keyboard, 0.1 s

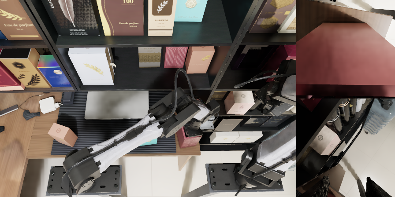R 445 710 359, 37 88 30, 56 5 -83, 43. L 200 1005 349, -2 100 0, 17 0 -99, 21. Camera 1132, 0 89 47, 100 0 0

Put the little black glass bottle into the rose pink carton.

R> x1 L> f3 x4
